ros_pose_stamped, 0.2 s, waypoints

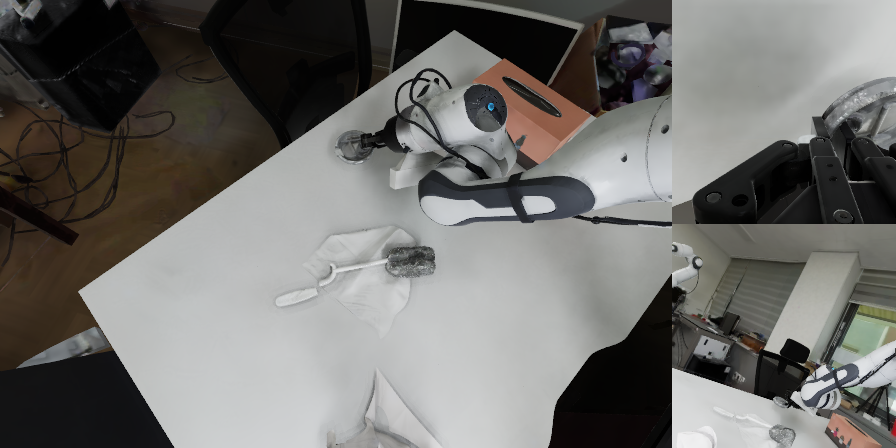R 869 12 62, 60 2 -80, 29 93 23, 12. Camera 497 403 722, 35 -27 -89, -61 -79 0
pose: {position: {x: 0.8695, y: 0.0117, z: 0.0620}, orientation: {x: 0.179, y: 0.932, z: 0.067, w: 0.307}}
gripper: {position: 0.0121}

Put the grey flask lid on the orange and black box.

pose: {position: {x: 0.8602, y: 0.0097, z: 0.0793}, orientation: {x: 0.188, y: 0.930, z: 0.067, w: 0.309}}
gripper: {position: 0.0001}
